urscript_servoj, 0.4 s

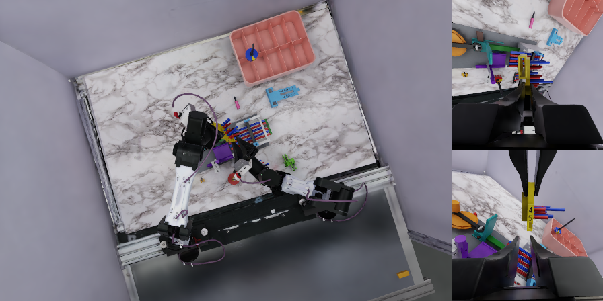R joints 55 96 30 71 26 -34, 314 -10 172, 87 48 6, 38 -76 52, 24. L joints -28 109 115 -68 13 -57, 353 41 246, 30 -40 -86, 35 -80 49, 10. Camera 228 49 1462, 5 -1 -100, -29 -96 0
servoj([0.9672, 1.6816, 0.5268, 1.2373, 0.4493, -0.5989]) # right
rq_move(187) # right
servoj([-0.4973, 1.8951, 2.0131, -1.1914, 0.2228, -0.9998]) # left
rq_move(227) # left

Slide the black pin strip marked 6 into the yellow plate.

servoj([0.9948, 1.6233, 0.4729, 1.2727, 0.4948, -0.6109]) # right
rq_move(255) # left
